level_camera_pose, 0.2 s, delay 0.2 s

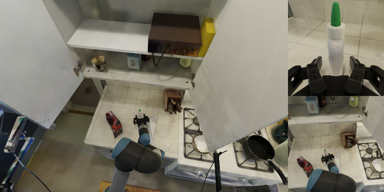R -33 1141 519, -15 45 88, 99 1 16, 58. Camera 1186, 0 84 54, 100 0 0
R492785380485545588599501516058

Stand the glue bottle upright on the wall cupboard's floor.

R492785381485546588599501516018
